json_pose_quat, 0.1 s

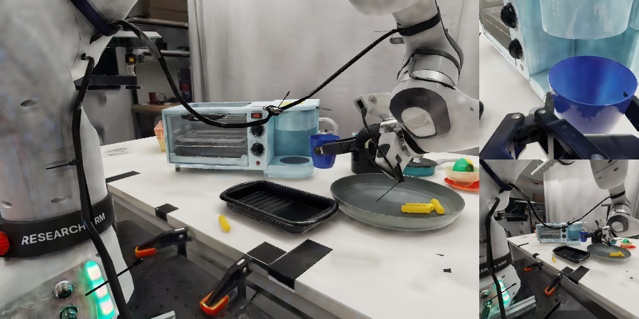R 615 4 95, 8 96 -28, 100 -8 -1, 72. Camera -76 -405 286, 66 70 -26, 72 -69 -4
{"arm": {"position": [0.615, 0.004, 0.095], "rotation": [0.409, -0.592, -0.540, -0.436], "gripper": 0.072}}

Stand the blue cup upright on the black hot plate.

{"arm": {"position": [0.619, 0.048, 0.098], "rotation": [0.403, -0.594, -0.545, -0.434], "gripper": 0.032}}
